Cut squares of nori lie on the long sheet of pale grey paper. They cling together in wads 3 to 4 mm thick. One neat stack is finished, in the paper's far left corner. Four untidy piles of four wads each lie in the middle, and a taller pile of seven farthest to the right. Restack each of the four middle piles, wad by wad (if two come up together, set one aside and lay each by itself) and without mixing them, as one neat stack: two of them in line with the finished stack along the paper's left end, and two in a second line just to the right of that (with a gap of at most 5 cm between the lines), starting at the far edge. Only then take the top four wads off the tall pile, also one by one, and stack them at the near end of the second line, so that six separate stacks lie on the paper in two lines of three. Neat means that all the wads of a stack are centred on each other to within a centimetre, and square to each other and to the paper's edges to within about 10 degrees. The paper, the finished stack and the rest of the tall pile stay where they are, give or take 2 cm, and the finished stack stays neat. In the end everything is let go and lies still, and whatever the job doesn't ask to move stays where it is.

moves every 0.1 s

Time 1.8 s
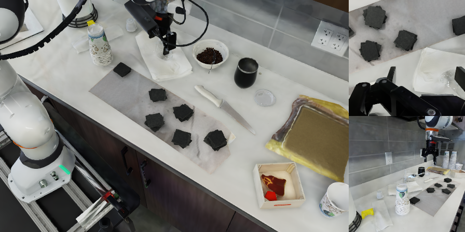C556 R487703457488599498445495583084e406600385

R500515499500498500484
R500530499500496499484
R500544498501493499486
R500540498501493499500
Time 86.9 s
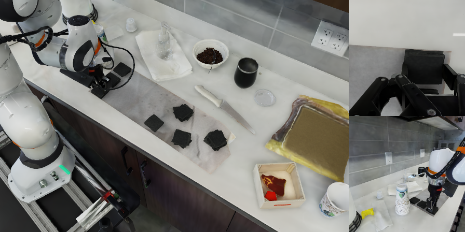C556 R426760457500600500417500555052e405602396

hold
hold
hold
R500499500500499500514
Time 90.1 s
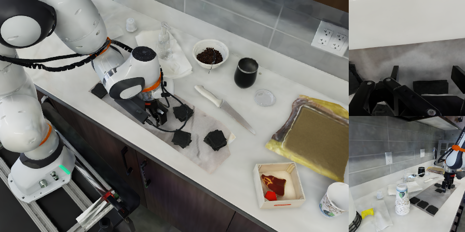C556 R479760420500600500427500569076e420603387

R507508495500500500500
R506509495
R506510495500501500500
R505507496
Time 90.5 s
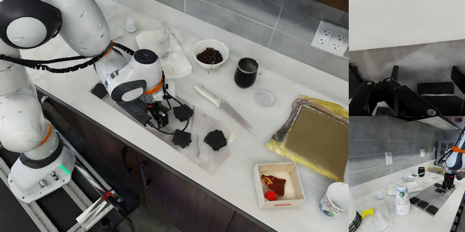C556 R480762419500600500428500569076e422604388

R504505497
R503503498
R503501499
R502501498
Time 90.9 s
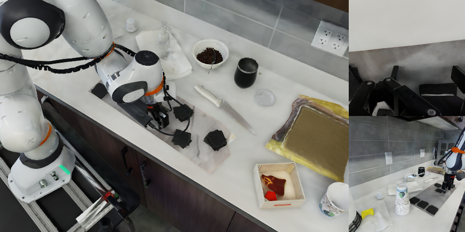C556 R480763419500600500428500569076e424605388

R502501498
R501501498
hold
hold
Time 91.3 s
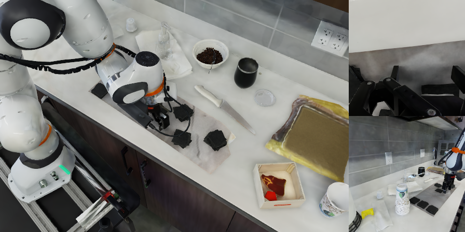C556 R481763418500600499428500569076e424605388

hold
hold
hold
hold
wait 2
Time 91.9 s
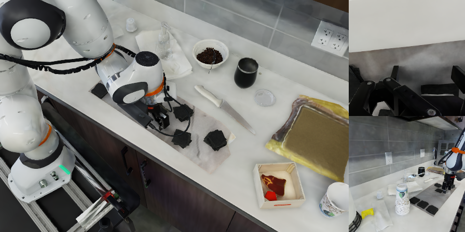C556 R481763418500600500428500569076e424605388

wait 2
R500494501
R501488501
R502481506
R501475510
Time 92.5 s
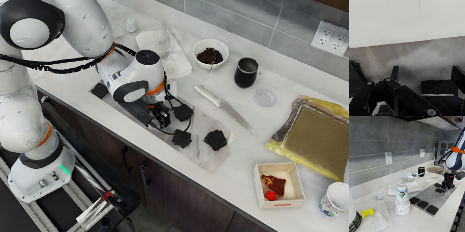C556 R482762420501600500428501569076e423604388

R502472518
R502472524
R502483529
R501493530
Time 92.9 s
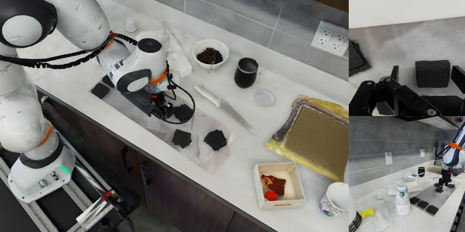C556 R485756426502600500428502569076e420603388

R499500524
R498508518
R498513513499500503500
R498515510
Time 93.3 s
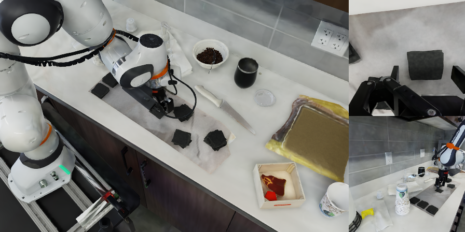C556 R485757431501600500428501569076e422604390

R499514509
R499510508
R500509506
R500508505
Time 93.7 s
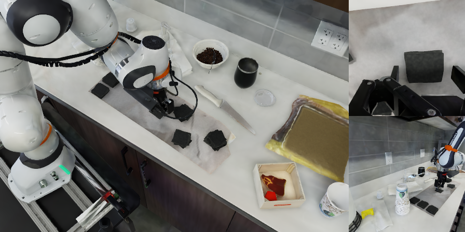C556 R485760432500600500428500569076e426606391

R499509503
R499510503
R499508502
R500505502
